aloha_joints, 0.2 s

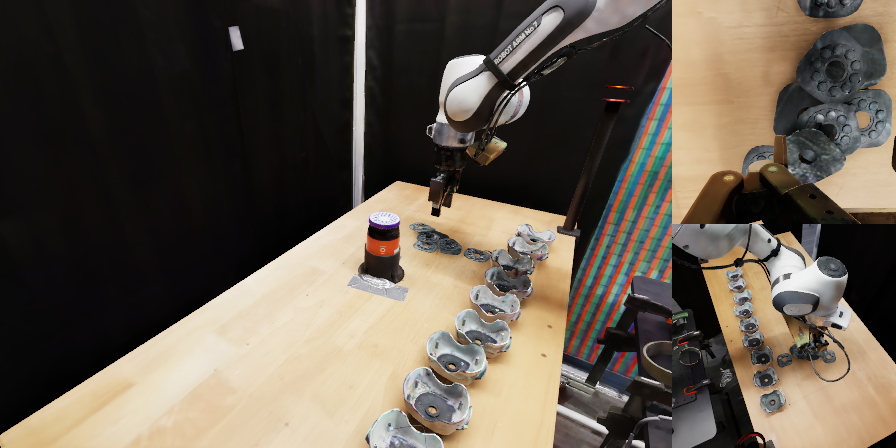R joints -3 29 -8 -110 7 140 -17, 618 -109 94, 0 1 -100, -3 100 1, 68. Camera 338 646 442, 57 -68 -46, -77 -64 0
[-0.052, 0.510, -0.131, -1.918, 0.122, 2.436, -0.298, 0.78]

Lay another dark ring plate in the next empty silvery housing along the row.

[-0.050, 0.530, -0.131, -1.901, 0.110, 2.436, -0.283, 0.77]
